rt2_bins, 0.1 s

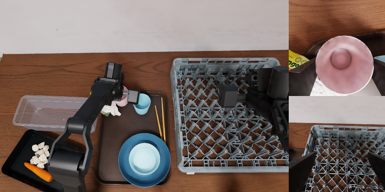R 353 -256 308, 76 -2 -65, -2 -100 1, 86. L 465 149 74, 42 -10 -90, -22 -98 0, 69. Camera 61 57 837, 46 -2 -89, -4 -100 0

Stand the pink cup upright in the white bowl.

0 128 128 128 128 128 128 0 131 128 135 128 128 128 106
